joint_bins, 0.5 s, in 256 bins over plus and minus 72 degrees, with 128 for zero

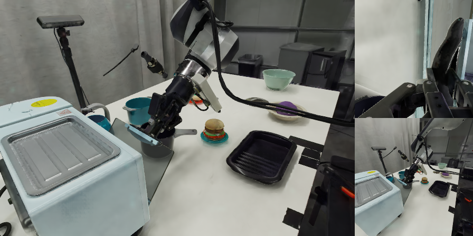R joints -2 28 -3 -111 70 121 -42, 632 124 136, 16 78 -60, 11 59 80, 22. Camera 294 502 435, 50 -74 -46, -84 -55 -3

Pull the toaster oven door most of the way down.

128 122 125 124 123 127 131 193
